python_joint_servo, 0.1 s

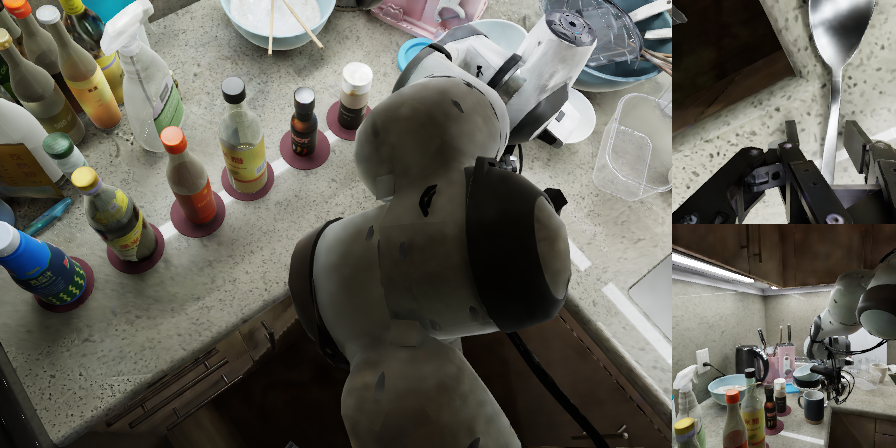R joints 34 54 -55 -103 55 125 39, 616 -149 12, -2 1 -100, 99 11 -2, 39. Camera 156 201 853, 37 -8 -92, -4 -100 7
arm.servo_j([0.600, 0.938, -0.958, -1.795, 0.958, 2.187, 0.683])
arm.gripper.move(0.039)

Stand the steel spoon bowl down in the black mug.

arm.servo_j([0.579, 0.960, -0.943, -1.771, 0.971, 2.209, 0.662])
arm.gripper.move(0.040)
